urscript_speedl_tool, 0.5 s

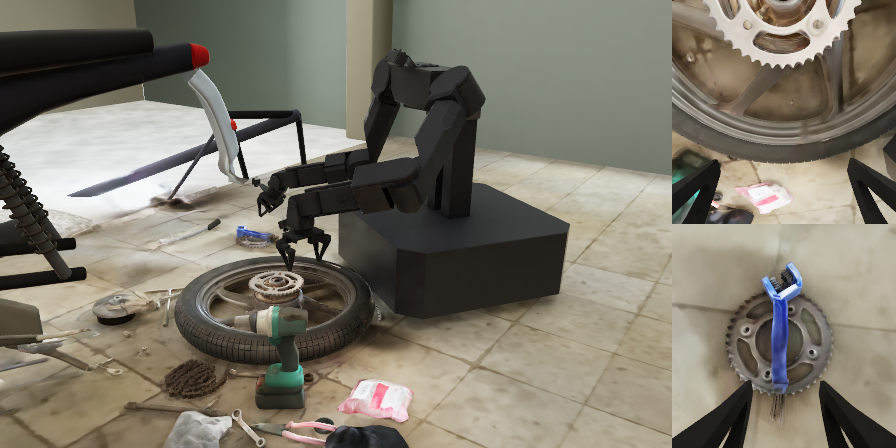R -282 782 2282, -41 88 25, 50 -1 87, 51. L -89 682 1558, 1 100 -2, 76 1 65, 99. Camera 908, 0 34 94, 100 0 0

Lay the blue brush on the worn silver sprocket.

speedl(in_tool([0.001, -0.001, -0.001, 0.00, 0.00, 0.00]), a=5) # right
rq_move(123) # right
speedl(in_tool([0.000, 0.000, 0.000, 0.00, 0.00, 0.00]), a=5) # left
rq_move(1) # left
